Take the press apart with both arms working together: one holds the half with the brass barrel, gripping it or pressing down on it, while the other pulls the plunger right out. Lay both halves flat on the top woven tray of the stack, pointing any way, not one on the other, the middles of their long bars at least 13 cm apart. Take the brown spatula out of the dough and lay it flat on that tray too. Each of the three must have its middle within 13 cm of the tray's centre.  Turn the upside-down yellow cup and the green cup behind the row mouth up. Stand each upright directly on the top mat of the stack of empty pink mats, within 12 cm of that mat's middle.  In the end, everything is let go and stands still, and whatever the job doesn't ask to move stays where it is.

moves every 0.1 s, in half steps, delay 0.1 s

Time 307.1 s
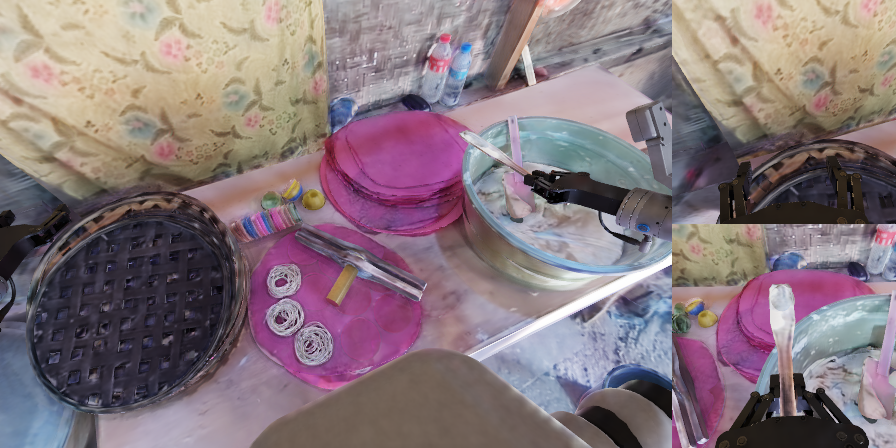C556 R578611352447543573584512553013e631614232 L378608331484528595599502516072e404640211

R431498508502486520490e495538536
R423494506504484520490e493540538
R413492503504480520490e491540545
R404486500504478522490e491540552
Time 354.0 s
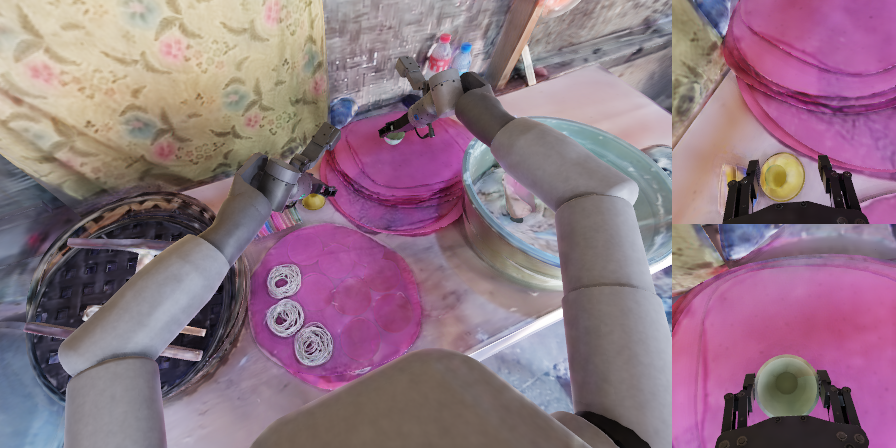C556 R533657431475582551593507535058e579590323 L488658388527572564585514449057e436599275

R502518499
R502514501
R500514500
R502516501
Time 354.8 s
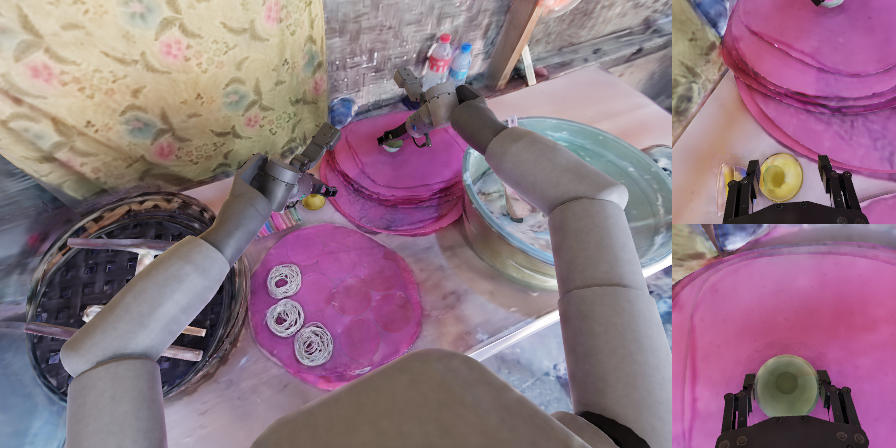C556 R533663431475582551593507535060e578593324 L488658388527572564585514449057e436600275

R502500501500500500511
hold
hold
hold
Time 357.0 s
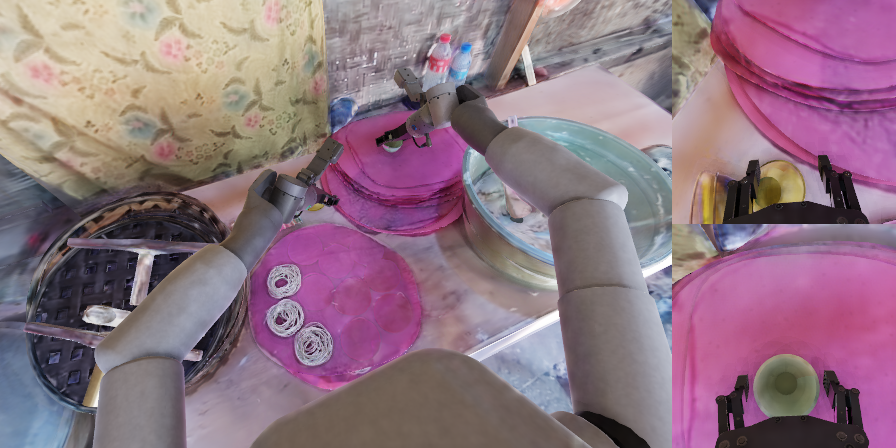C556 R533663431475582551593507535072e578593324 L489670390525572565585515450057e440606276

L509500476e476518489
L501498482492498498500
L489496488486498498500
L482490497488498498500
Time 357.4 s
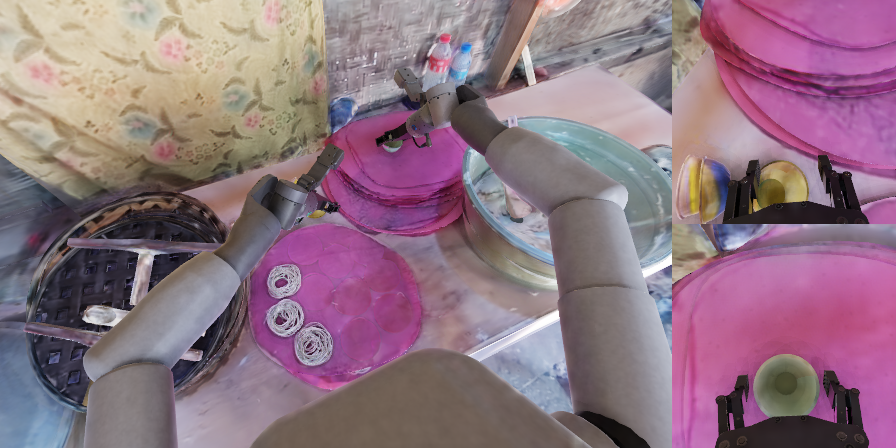C556 R533663431475582551593507535072e578593324 L489671386525574563585514450057e437607275

L485488500492498500500
L490490499492498500500
L492490500491498502500
L490490499491498502500
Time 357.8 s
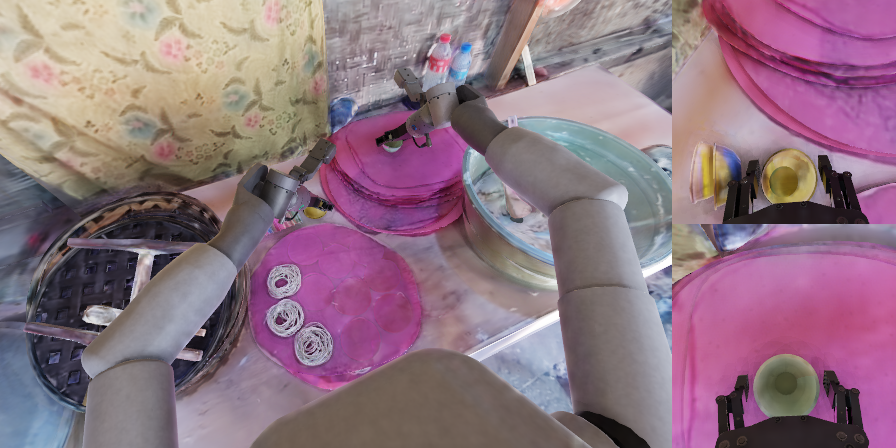C556 R533663431475582551593507535072e578593324 L485670385525579556587508451057e438605276

L490492499492498500500
L492494500
L499494502
L502496501
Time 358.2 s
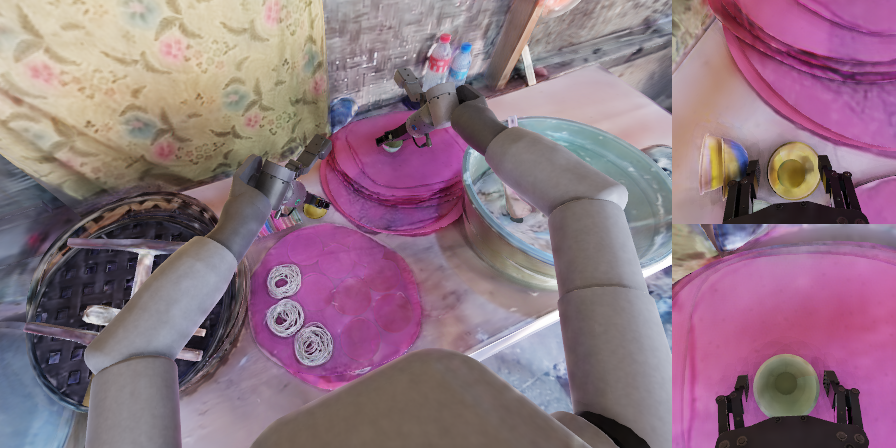C556 R533663431475582551593507535072e578593324 L483669384524582553587505452057e440603276

L502496501
L504496501
L504496501
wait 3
L504504495493504502500
L505510491489508503500
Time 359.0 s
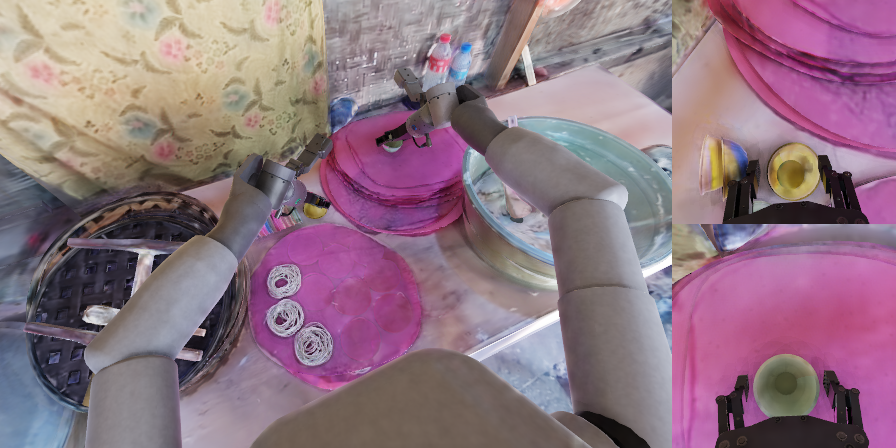C556 R533663431475582551593507535072e578593324 L483669384524581553587506451057e440602276

L499504498493506502500
L494506500
L496510501
L499510502500500500494
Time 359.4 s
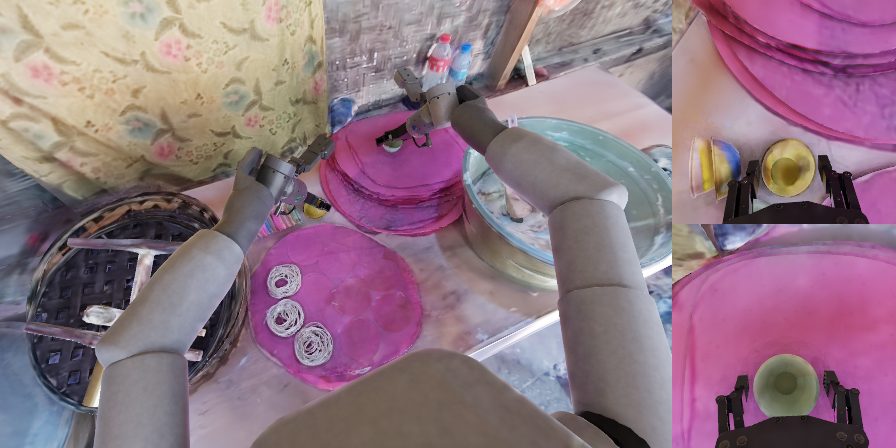C556 R533663431475582551593507535072e578593324 L484670383525584547585504448057e444601278

L500508500500500500494
L500504500500500500488
L500504500500500500488
L500504500500500500488
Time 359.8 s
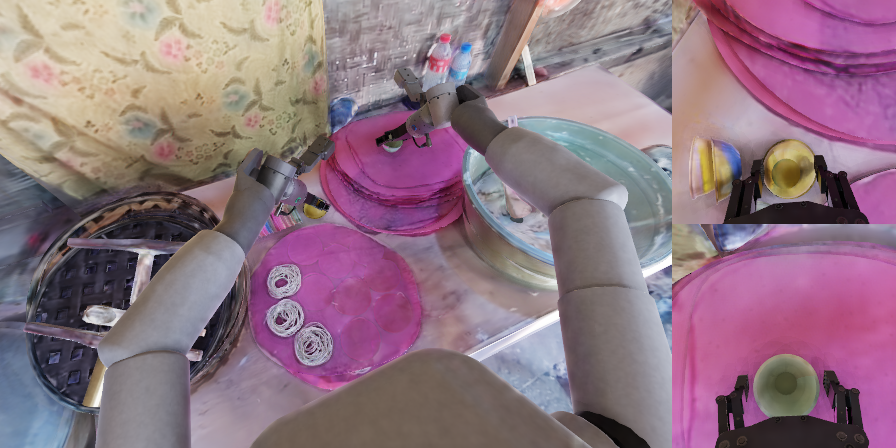C556 R533663431475582551593507535072e578593324 L484671383525584547585504448047e444601278

L501504498500500500488
L501504498500500500494
L501502498500500500494
L499502498500500500494
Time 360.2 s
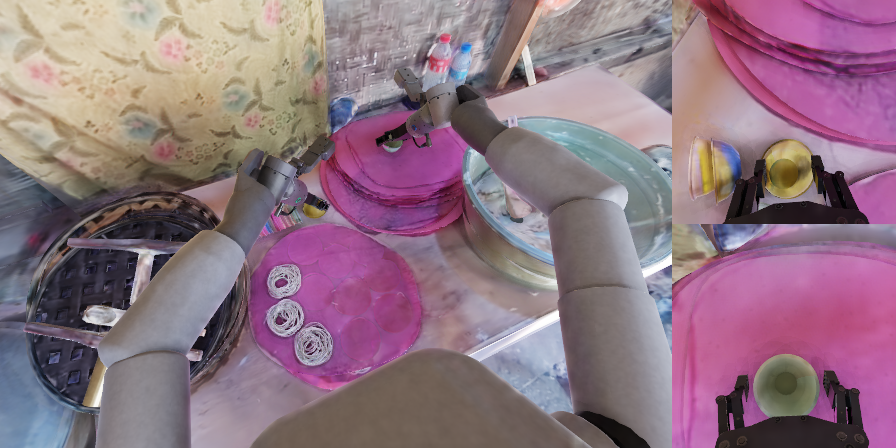C556 R533663431475582551593507535072e578593324 L484671383525584548585504448044e444601278

L498502499500500500504
L500502500
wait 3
R501470498 L500478500
R501440496 L500454500
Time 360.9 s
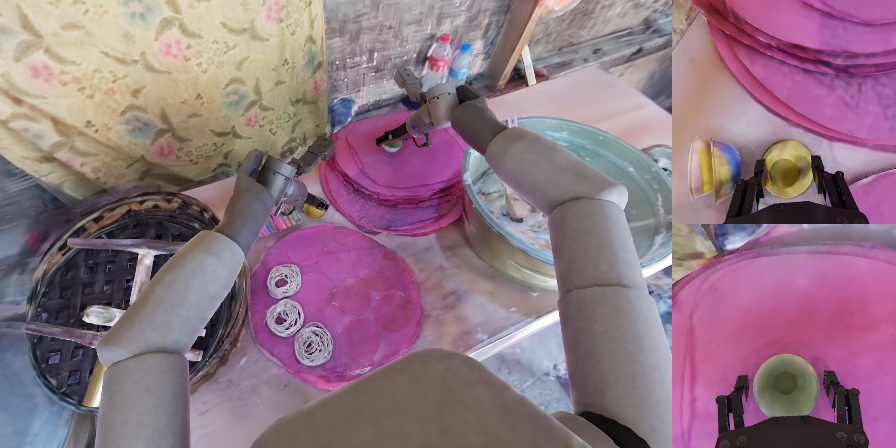C556 R533663431475582551593506535072e578592323 L484671383525584547585504448044e443601278

R500418494503498503500 L499422502
R497416491503498505500 L498400506
R494416477506494516500 L508394507502500486500
R489414466511490524500 L517392505499498475500
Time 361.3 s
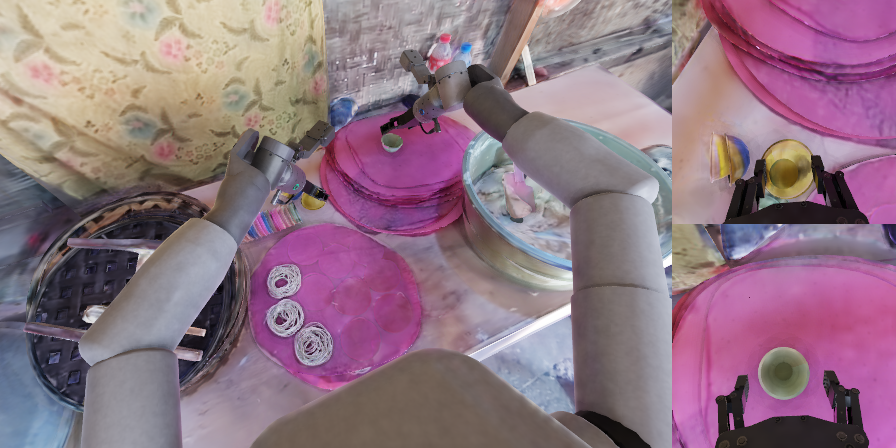C556 R534649429473582551593508536072e585587321 L485658382527585546585502447044e442595277

R495418453514488529500 L516410503497496468500
R489420447515486534500 L518422503498496464500
R489422445516484536500 L519436499497496461500
R491424445517484534500 L521438500497496461500
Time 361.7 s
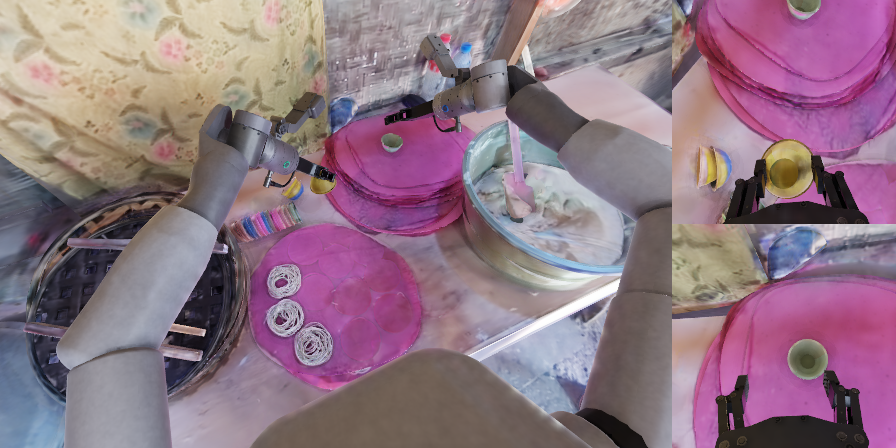C556 R533635419453569555586522546072e603585313 L490642382546577544584480449044e440591277

R494424444517486534500 L521442500497496461500
R494422444517486534500 L521444498497498461500
R496422444515486534500 L521444498495498461500
R495424446516486532500 L521442498495496461500
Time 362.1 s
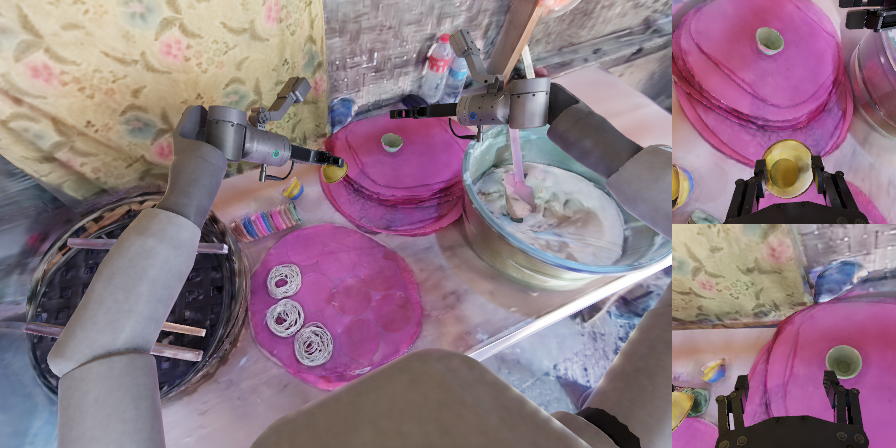C556 R532622409435551556575535556072e616587303 L495633381563565543577458451044e437592276

R495424446517486532500 L521442498495496461500e485504493
R496426444517486534500 L522444496497498461500e485506493
R498428445515486534500 L519448499498498464500
R498428445516486532500 L520444498497496461500
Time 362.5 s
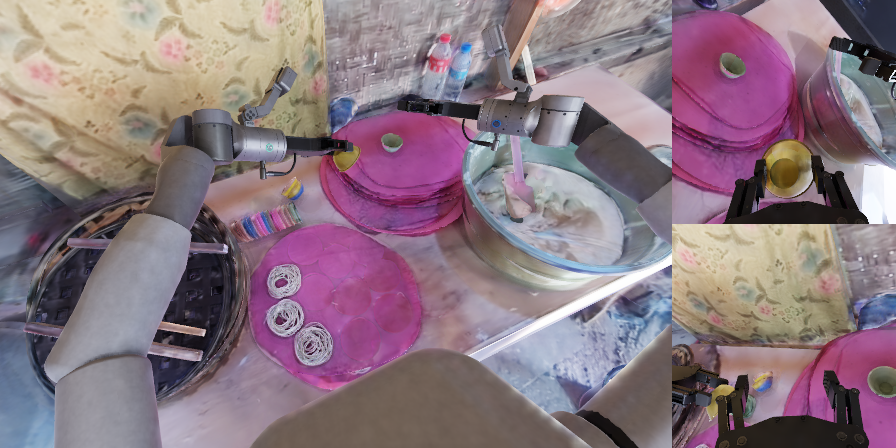C556 R531606397418524552557545569072e625590292 L501620380580544541560434455044e435595275

R498426445516486532500 L522444496495496461500
R498428445516486532500 L522442496495498461500
R498428445516488532500 L524444497497498461500
R498428443516488532500 L524444497497498461500
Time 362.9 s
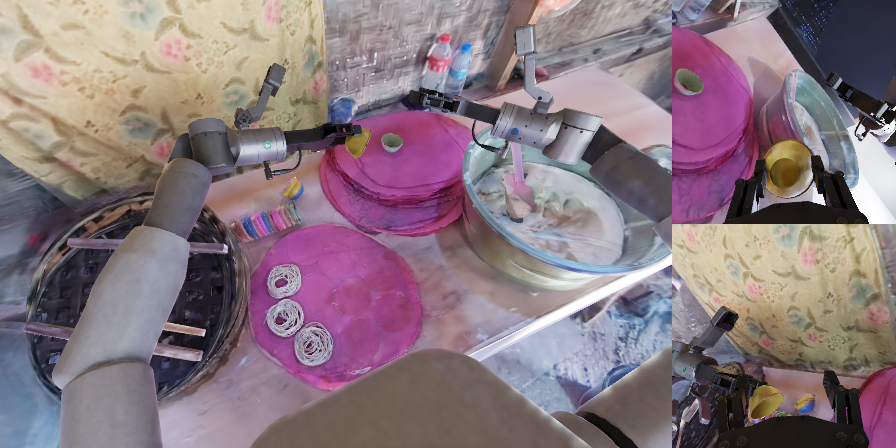C556 R530592385410498544538548579072e629591286 L505610379588522542540418460044e433601274

R498430443516486532500 L525444495495498461500
R498434443516486532500 L522442496495496461500e493526494
R498464466507492519500 L523442494498498460500e496530493
R498496491 L523450494496498463500
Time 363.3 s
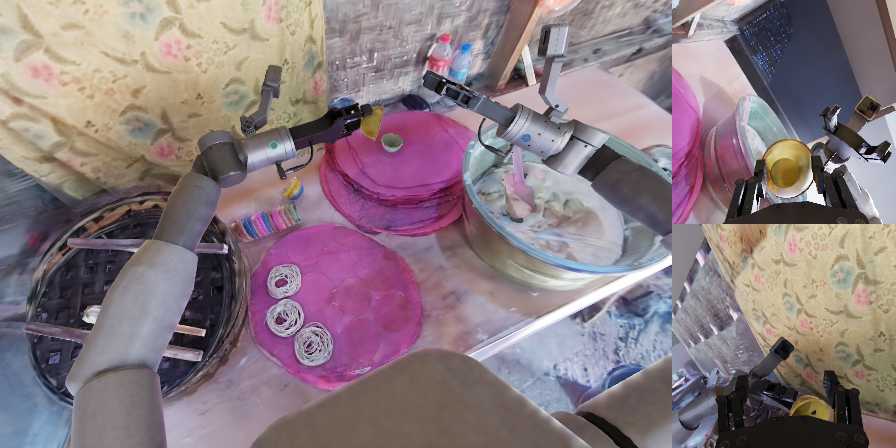C556 R530577374410474534520545587072e631592283 L511599378590497543515408463044e433607273

L514468496498498479500
L516468494499500481500
L514460496499498475500
L516464494499498477500e521540498
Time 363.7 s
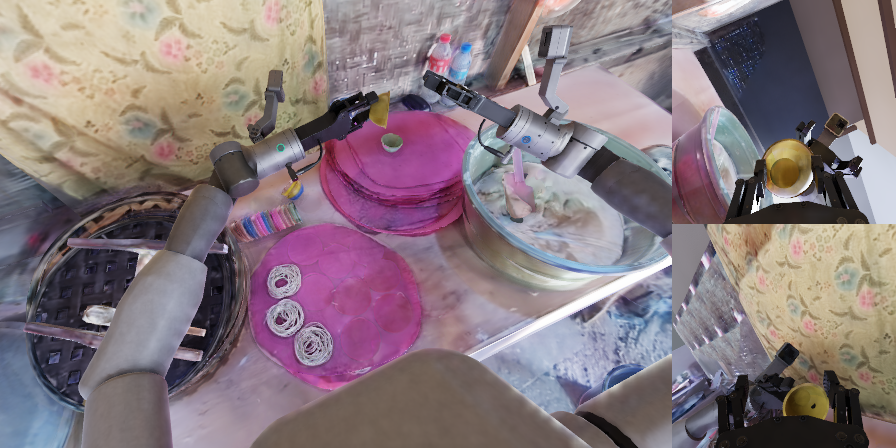C556 R530577374410473534519545587072e631592283 L513592377587481545498406466044e434612272

L512476495500500487500e521530500
L507472496498500485500
L507474498500500485500
L509478498500500487500
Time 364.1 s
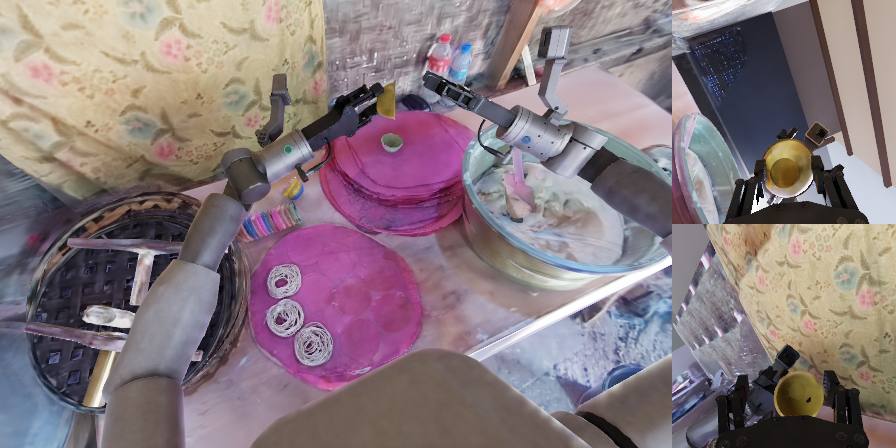C556 R530577374410473534519545587072e631592283 L516588377585472546487406467044e436618272

L506478500499500489500
L505478497499498489500e517520499
L507476498501498490500e521522498
L505476497500500487500
